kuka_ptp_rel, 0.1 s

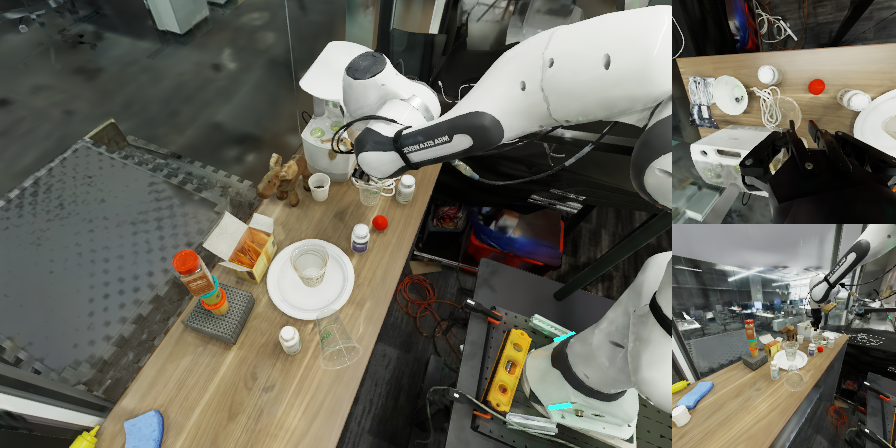R joints -7 16 -13 -115 -13 133 -11, 566 -239 163, -1 -22 -98, 1 98 -22, 26. Camera 387 364 835, 23 -52 -82, -91 -41 0

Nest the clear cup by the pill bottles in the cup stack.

PTP_REL {A1 -0.05, A2 -0.07, A3 0.04, A4 -0.15, A5 -0.23, A6 0.17, A7 0.12}
GRIP(25.9)
